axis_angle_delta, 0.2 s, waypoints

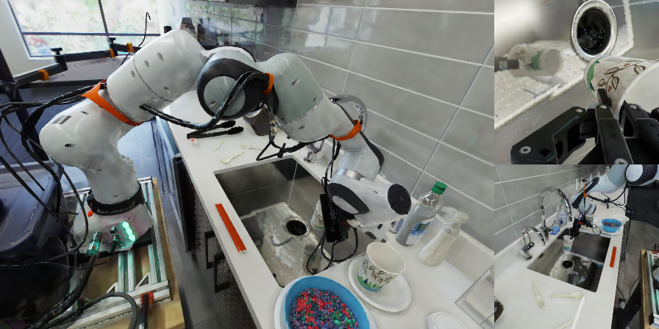R 637 -171 145, 12 56 -82, 26 78 57, 10. Camera 105 -601 774, 35 76 -55, 92 -39 5

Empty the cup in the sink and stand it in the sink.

position: -3.7 4.6 5.7; rotation: 0.95 -0.25 0.16 15.3; gripper: 0.9
